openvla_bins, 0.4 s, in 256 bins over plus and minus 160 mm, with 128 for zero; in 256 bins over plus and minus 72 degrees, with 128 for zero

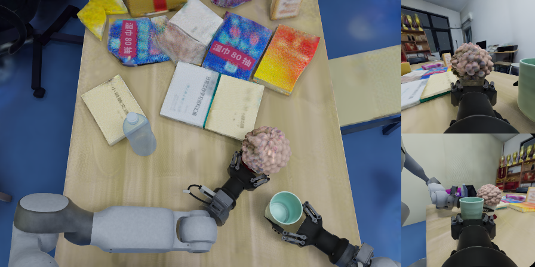R 192 192 904, -79 -51 35, 61 -74 29, 72. L 176 54 977, 63 -63 46, 75 64 -17, 74. Camera 986, 0 -36 -93

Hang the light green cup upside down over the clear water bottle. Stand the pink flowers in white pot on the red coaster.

128 128 128 128 128 128 156 127 131 136 128 128 128 143
